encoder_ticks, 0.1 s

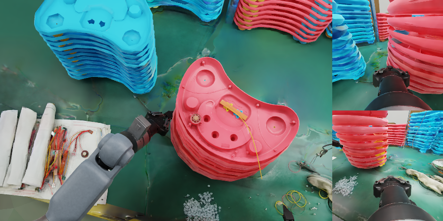R joints -112 66 55 121 22 -16 -24, 321 -331 80, 79 24 -57, 29 -96 0, 0. L joints 57 -65 -9 -105 -19 42 7, 541 84 79, 71 -41 -58, -51 -86 -2, 0. Camera 183 19 1139, 32 8 -94, 25 -97 0
774,2793,2674,3420,2294,1862,1778,0,2700,1306,1943,853,1830,2521,2126,0

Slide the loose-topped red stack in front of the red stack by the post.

797,2766,2673,3401,2301,1857,1758,0,2674,1327,1980,859,1786,2514,2113,0
